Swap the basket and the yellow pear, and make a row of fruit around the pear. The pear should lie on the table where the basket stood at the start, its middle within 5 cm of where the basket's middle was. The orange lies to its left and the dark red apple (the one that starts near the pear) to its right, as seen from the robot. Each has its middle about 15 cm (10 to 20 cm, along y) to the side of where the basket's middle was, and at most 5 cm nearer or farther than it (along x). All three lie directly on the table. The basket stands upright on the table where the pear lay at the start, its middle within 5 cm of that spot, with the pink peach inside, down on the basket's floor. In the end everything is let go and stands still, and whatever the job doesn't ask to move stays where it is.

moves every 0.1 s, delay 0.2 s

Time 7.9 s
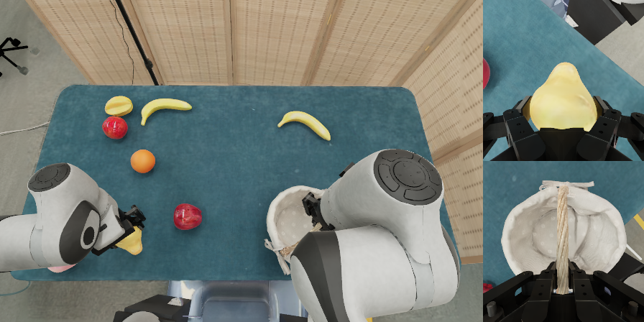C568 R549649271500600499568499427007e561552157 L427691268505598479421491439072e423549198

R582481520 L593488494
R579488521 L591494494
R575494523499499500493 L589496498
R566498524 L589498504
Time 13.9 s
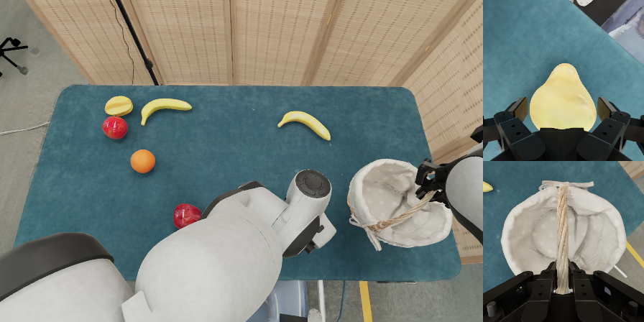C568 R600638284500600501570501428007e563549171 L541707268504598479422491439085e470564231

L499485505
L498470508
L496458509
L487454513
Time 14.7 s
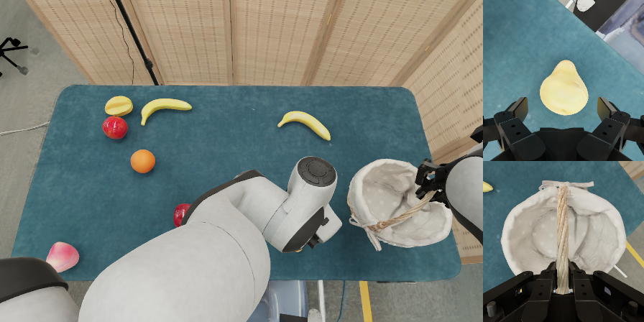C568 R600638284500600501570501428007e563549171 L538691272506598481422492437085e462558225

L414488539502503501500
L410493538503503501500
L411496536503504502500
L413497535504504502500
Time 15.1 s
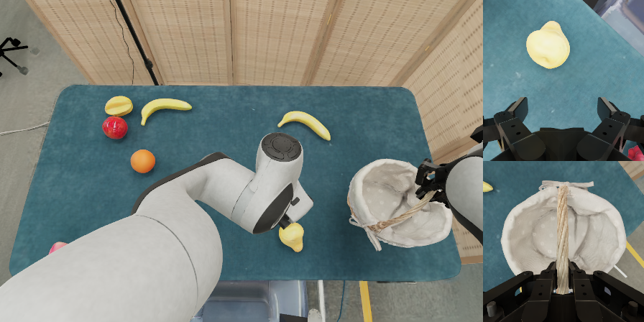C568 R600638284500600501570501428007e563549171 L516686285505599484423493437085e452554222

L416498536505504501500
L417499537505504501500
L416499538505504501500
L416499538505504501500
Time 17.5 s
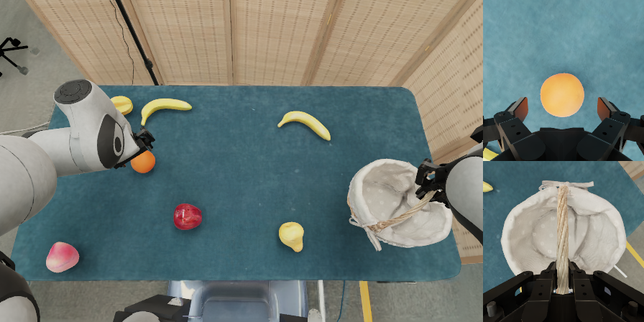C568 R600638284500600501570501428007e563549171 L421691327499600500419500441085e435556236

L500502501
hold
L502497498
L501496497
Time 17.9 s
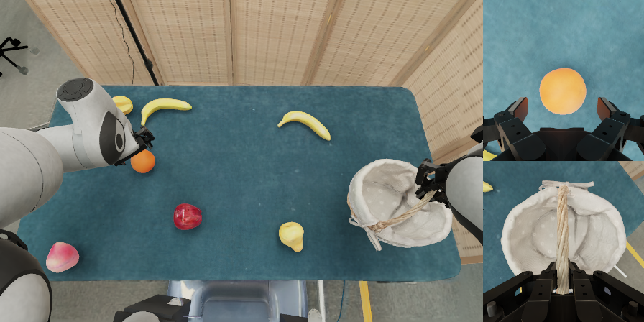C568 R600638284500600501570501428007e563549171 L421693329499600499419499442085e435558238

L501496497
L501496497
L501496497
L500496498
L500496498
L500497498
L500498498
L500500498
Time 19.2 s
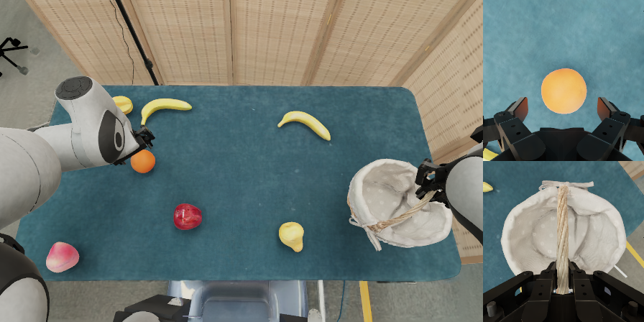C568 R600638284500600501570501428007e563549171 L421692328500600499419499442085e435557238

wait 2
L499508501
L499517501
L498527502
L498537503
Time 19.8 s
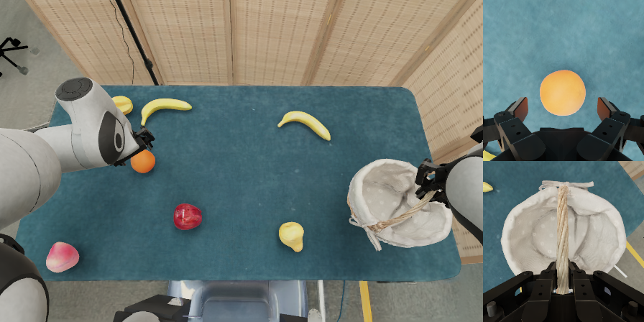C568 R600638284500600501570501428007e563549171 L421693328500600499419499441085e435558238

L498538505
L498536506
L499531507
L499527508
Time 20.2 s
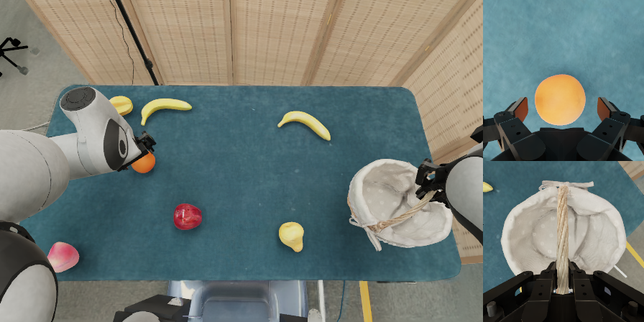C568 R600638284500600501570501428007e563549171 L421700326500600499419499441085e435559241

L499524509
L499523509
L499522510
L500522510
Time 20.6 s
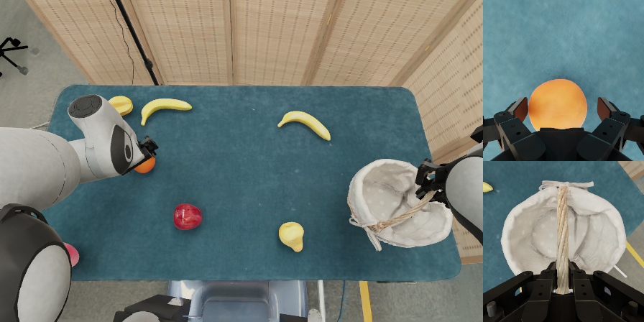C568 R600639284500600501570501428007e563549171 L421705326500600499419499441085e436562245

L500519510
L500516510
L500513511
L499511511
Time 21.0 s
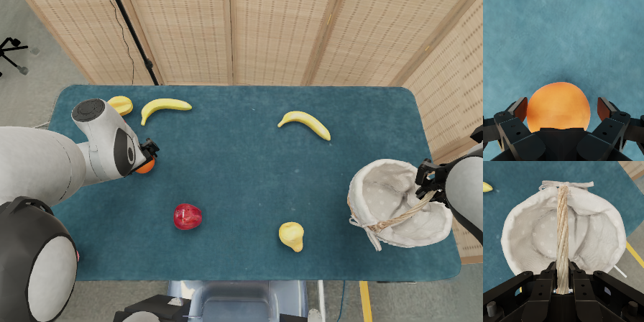C568 R600639284500600501570501428007e563549171 L421708325500600499419499441085e436563247

L499508510
L499505508
L500501505500500500491
L500498503501500500491
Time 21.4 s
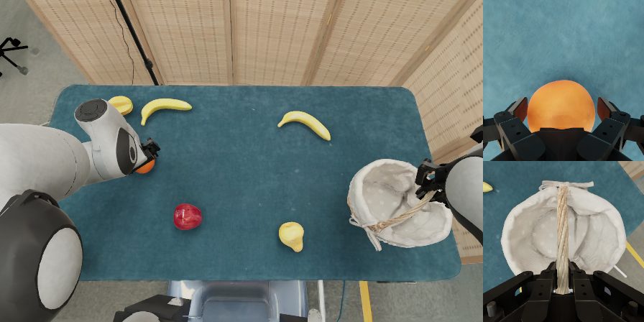C568 R600639284500600501570501428007e563549171 L420710328500600499419499441085e436564249

L501495501501500500460
L501494500500500500460
L501495499500500500460
L501496498500500500460
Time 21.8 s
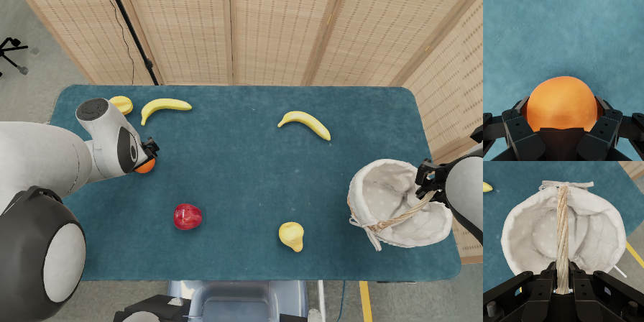C568 R600639284500600501570501428007e563549171 L420710329499600500419499441070e436565250

L501496498500500500460
L501496498500500500460
L501496498
L501496498
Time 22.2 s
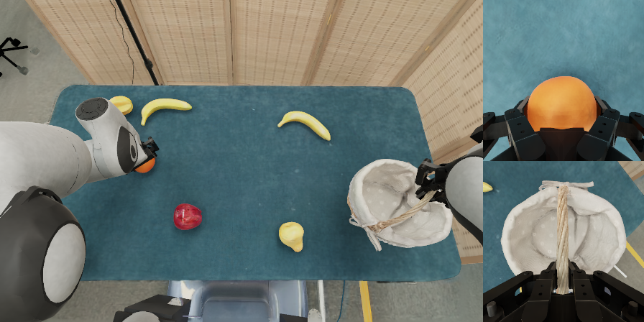C568 R600639284500600501570501428007e563549171 L420710329499600500419500441070e436565249

L501496498
L501496498
L501496498
L501496498
L501496498
L501498497
L501499496
L500500496
L500500496
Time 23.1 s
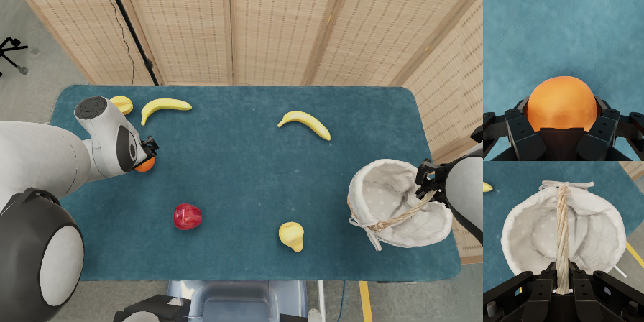C568 R600639284500600501570501428007e563549171 L420709329500600500419500441070e436564249

L500500497
hold
hold
hold
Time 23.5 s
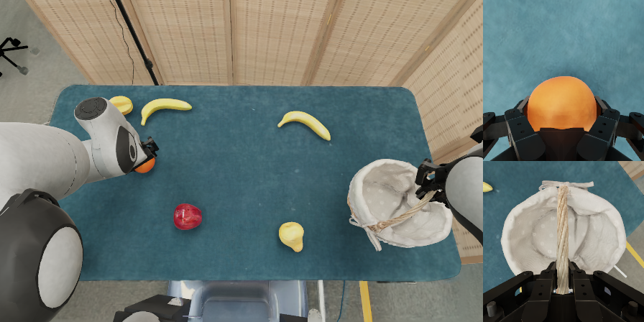C568 R600639284500600501570501428007e563549171 L421709328500600500419500441070e436564249

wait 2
L499491501
L499482501
L505465497
L511450493
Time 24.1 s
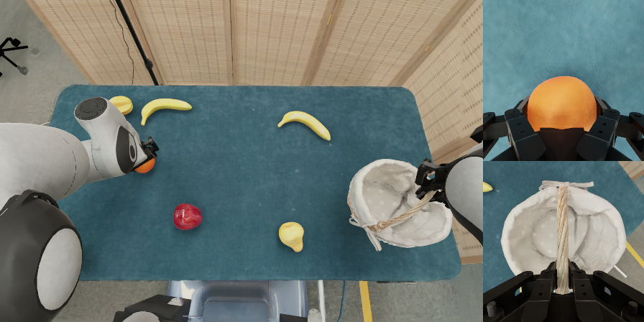C568 R600639284500600501570501428007e563549171 L421707328499600500419499442070e436562245

L530444480
L547444467
L564457454
L574470446
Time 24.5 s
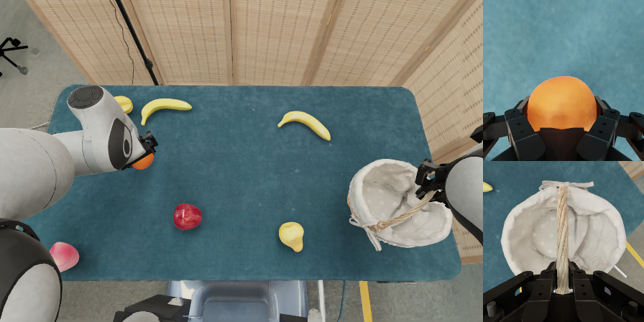C568 R600639284500600501570501428007e563549171 L429692324498600499419498442070e435556234

L578483442
L578492442
L577497444
L576498447
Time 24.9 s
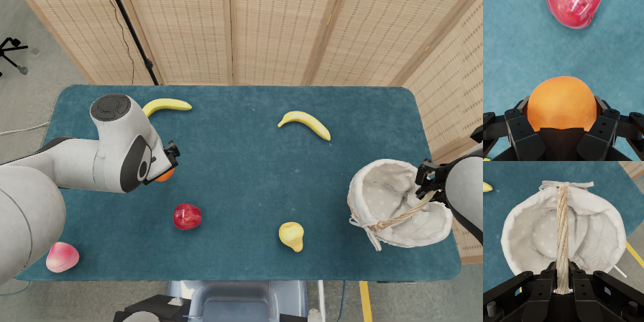C568 R600639284500600501570501428007e563549171 L449686309499600499419498442070e436551220

L576498450
L576498451
L576501452
L577505452
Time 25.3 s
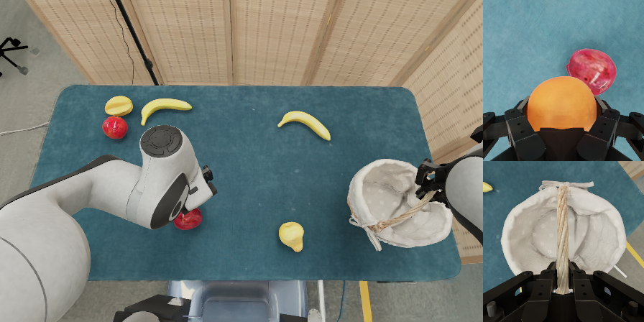C568 R600639284500600501570501428007e563549171 L473686292498600498419497442070e437549211

L574515455
L572525457
L558538468500499497490
L546549478499498498490
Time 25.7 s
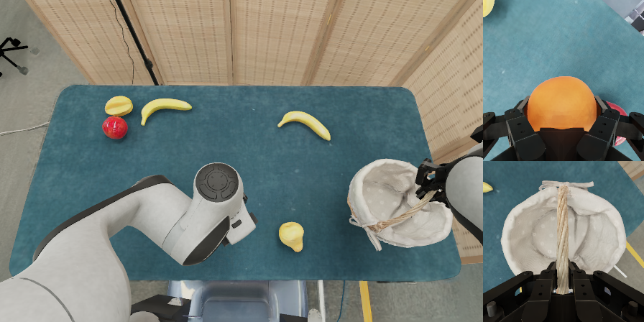C568 R600639284500600501570501428007e563549171 L495688276497600501418498443070e441549209

L530552491498498498490
L519550500
L513542506
L511534509
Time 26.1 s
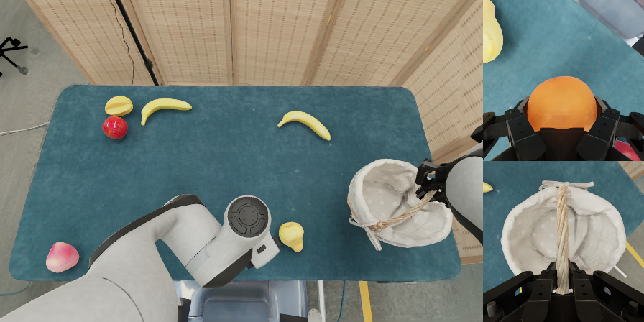C568 R600639284500600501570501428007e563549171 L504699268499600500418499442070e448551215

L511526511
L511521512
L511515511
L511512511
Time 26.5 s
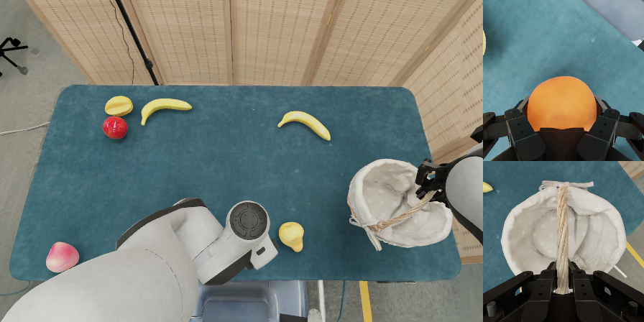C568 R600639284500600501570501428007e563549171 L504707267498600499418498442070e453553221

L511509510
L511508510
L510508510
L510508510
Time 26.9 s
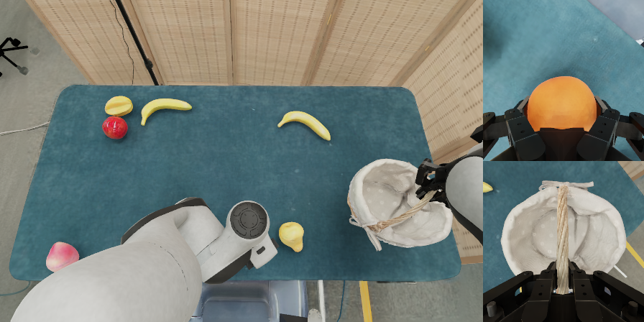C568 R600639284500600501570501428007e563549171 L504707267498600499418498442070e454554223

L509508508
L506508506
L503505503
L501502501
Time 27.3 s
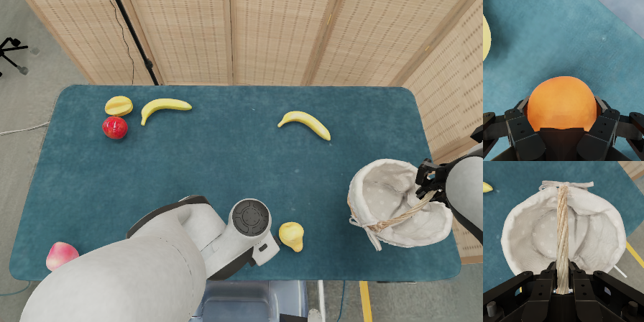C568 R600639284500600501570501428007e563549171 L506709270499600500419499442070e455555225

hold
L498498499
L498498499
L498498499
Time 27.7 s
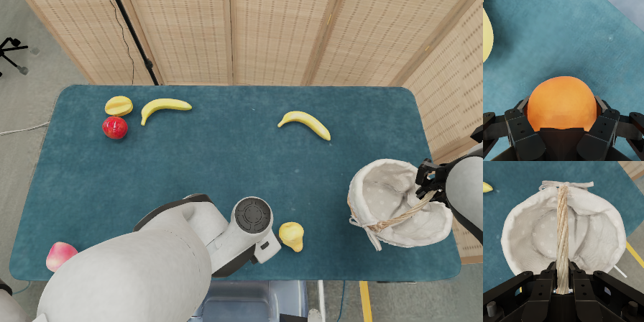C568 R600639284500600501570501428007e563549171 L507710270499600499419499441070e456556226

L498498499
L498498499
L498498499
L498498499
L498498499
L498498499
L498498499
L498498499
L498498499
L499498499
L499498499
L499498499500500500516
L499498499500500500516
L500498499500500500516
L500499499500500500509
hold
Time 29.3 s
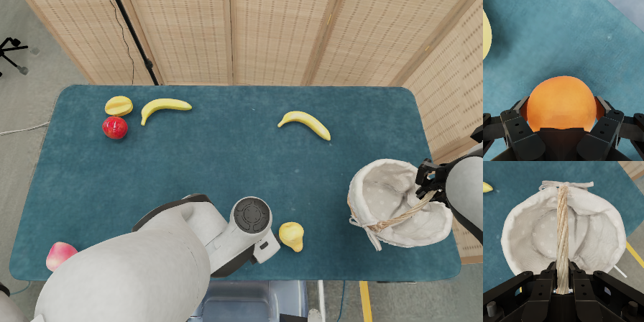C568 R600639284500600501570501428007e563549171 L506709270499600500419499441085e456556226

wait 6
R493500499 L500491500
R485500499 L501482500
R469500497 L500465500
R455500494500499500493 L501449501500499500500
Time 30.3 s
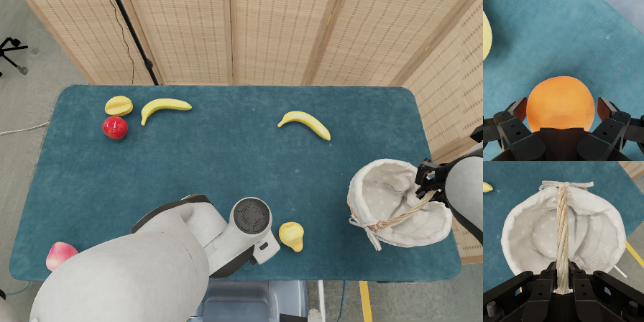C568 R598639284500600501570501428007e563549171 L506708270499600499419499441085e454554223

R435500489 L489444503500494499500
R420500484500498500493 L477444504501490498500
R408498479 L450454507501481498500
R401497475502497502493 L428465508500474498500
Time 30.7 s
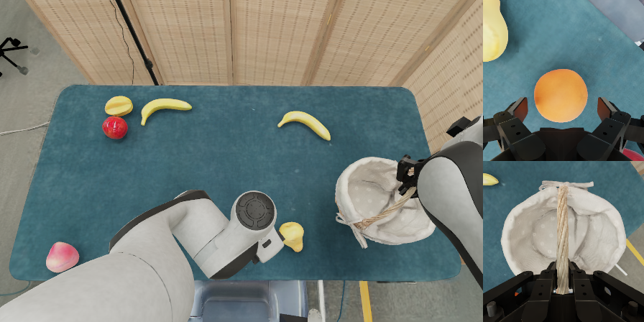C568 R582639286502600498571497429007e562549170 L503693271498600500423498436085e445551213

R400497473503497503493 L411477510500465498500
R402497473503498503493 L405485510500459498500
R404498473502498503493 L405491509500454497500
R406499474502498502493 L407494509500451497500
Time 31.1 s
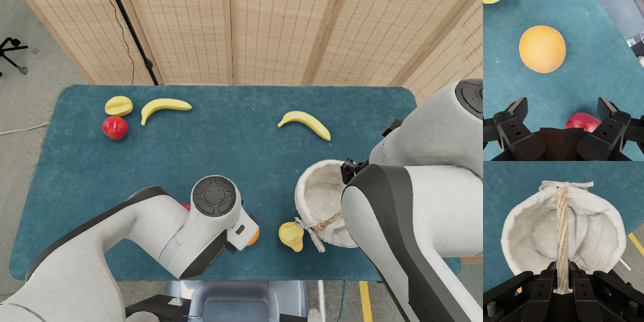C568 R552639283502600499573498432007e560550166 L477687276497600500450498414085e435548200

R408500475501498502493 L409496510501449498500
R409501477 L410497511501448498500
R410501480501498502493 L410497509501447499500
R409500484501498502493 L410497506501447499500
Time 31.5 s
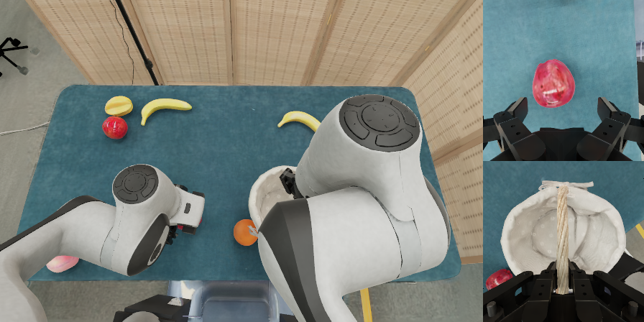C568 R523638277502600500575498434007e559550165 L449686280499600499500499400085e431548193

R407501489500498502493 L409497499501446500500
R405502493499499503493 L409497493501446500500
R407503495498499503493 L410497483501447500500
R409504496498499503493 L411497474501449500500
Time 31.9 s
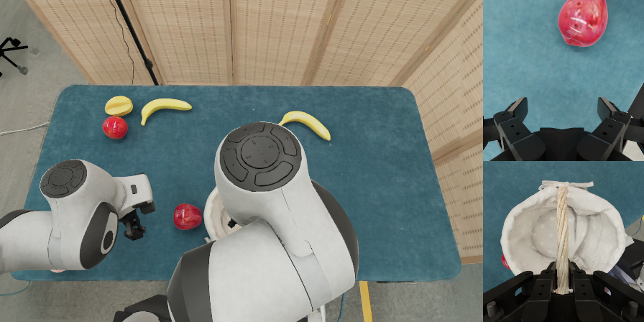C568 R500637272502600502577500436007e556549168 L424686280500600499548499412085e431548192

R418504497498499502493 L415497463501451499500
R425504498498500502493 L419497454501453499500
R439503499 L426499449502458500500
R450502500 L431501448502463500500
